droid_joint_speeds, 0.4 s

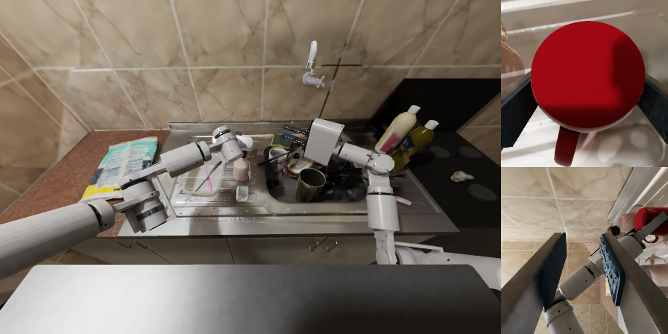R joints -70 84 97 -96 78 66 29, 579 -132 229, 58 82 -5, -1 -6 -100, 27. L joints -142 -112 151 -43 -5 62 -53, 689 53 47, 63 -13 -77, -19 -98 0, 67. Torso joints 237. Base. Head 0 49. Camera 61 1 614, 66 0 -75, 0 -100 0

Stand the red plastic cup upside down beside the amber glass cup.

[0.00, 0.00, 0.00, 0.00, 0.00, 0.00, 0.00, 0.72, 0.04, -0.04, -0.07, 0.03, 0.09, -0.02, 0.02, 0.32, 0.000, 0.000, 0.000, 0.000, 0.00, 0.00]
